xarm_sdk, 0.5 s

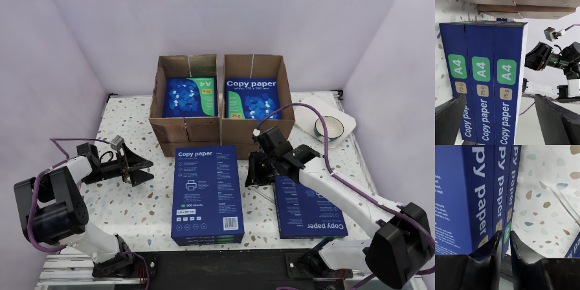R 232 -92 126, 28 42 -86, 14 -91 -39, 13. L 280 243 131, 40 -89 -22, 5 -22 97, 86. Camera -80 -1 851, 54 1 -84, 0 -100 -2
right.set_servo_cartesian([231.9, -91.6, 126.2, -155.5, -18.1, 0.9])
right.set_gripper_position(122)
left.set_servo_cartesian([279.9, 242.5, 130.9, 102.8, -2.4, 23.8])
left.set_gripper_position(842)

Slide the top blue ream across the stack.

right.set_gripper_position(125)
left.set_servo_cartesian([284.9, 239.9, 118.5, 101.5, 0.2, 23.5])
left.set_gripper_position(848)
